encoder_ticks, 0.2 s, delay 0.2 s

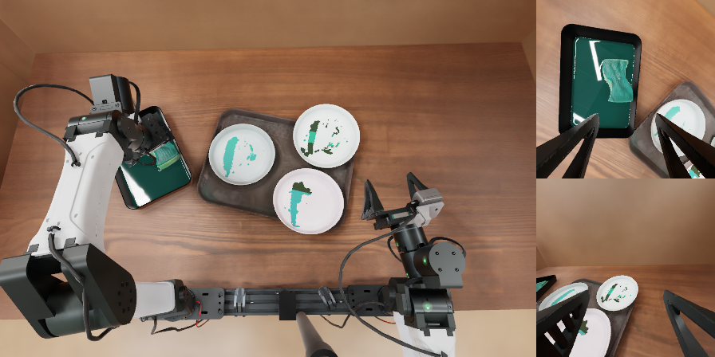R joints -1 2 1 0 -11 5, 242 -218 195, 98 18 -2, 17 -98 -9, 95. L joints 9 92 73 -49 -2 -23, 370 311 151, 36 8 -93, 52 -85 13, 74. Camera 61 32 794, 31 1 -95, -2 -100 -1
2039,2071,2060,2048,1921,2107,95,2147,3100,2883,1487,2026,1781,74

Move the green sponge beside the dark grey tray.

2039,2071,2060,2048,1921,2107,95,2177,3385,3282,1207,2036,1717,67
